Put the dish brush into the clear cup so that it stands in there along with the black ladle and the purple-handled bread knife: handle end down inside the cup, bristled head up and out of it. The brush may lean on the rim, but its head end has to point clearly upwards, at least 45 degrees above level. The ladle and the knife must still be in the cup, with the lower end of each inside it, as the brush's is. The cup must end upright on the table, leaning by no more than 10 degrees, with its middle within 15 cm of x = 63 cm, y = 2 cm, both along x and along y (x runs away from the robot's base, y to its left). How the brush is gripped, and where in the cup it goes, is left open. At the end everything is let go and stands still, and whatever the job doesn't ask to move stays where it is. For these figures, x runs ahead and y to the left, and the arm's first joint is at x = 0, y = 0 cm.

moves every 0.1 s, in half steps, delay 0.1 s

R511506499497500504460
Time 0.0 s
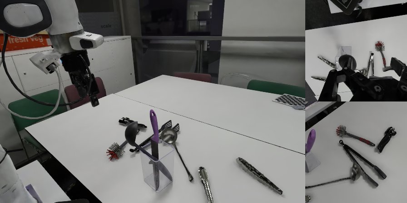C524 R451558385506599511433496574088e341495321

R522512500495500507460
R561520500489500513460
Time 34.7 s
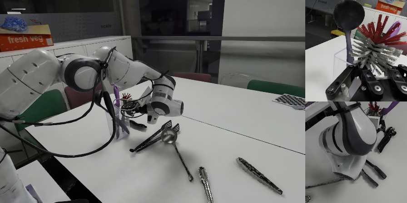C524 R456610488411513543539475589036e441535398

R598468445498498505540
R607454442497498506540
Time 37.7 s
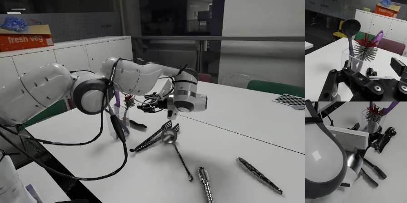C524 R480598476410512542539477589088e450548390

done
